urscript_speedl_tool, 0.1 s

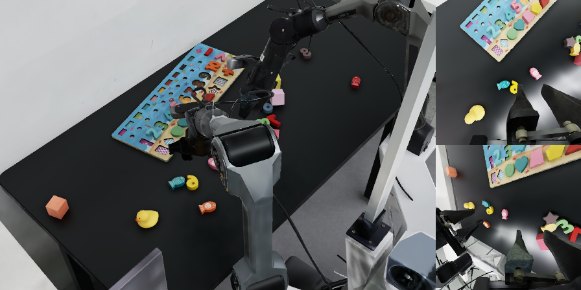R 68 1013 1002, -36 88 -32, 55 47 69, 44. L -52 1018 870, -7 92 39, 98 -1 21, 40. Camera 1117, -1 75 66, 100 1 0

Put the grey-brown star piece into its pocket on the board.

speedl(in_tool([-0.001, 0.075, 0.041, -0.77, 0.19, -1.08]), a=5) # right
rq_move(143) # right
speedl(in_tool([-0.031, -0.007, -0.030, 0.07, 0.08, -0.05]), a=5) # left
rq_move(155) # left
